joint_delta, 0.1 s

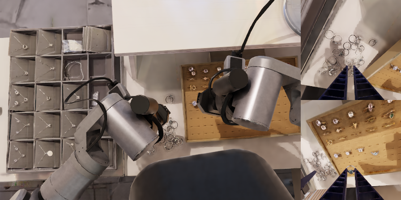R joints -34 -50 38 -126 -52 92 -8, 295 -155 99, 17 11 -98, -32 -93 -16, 18. L joints -28 14 -39 -110 24 98 7, 292 -7 53, 17 -21 -96, 44 -86 27, 14. Camera 116 29 1113, 22 -4 -97, -16 -99 0

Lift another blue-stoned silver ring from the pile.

R476476560474548504476493 L423478489601528542451499
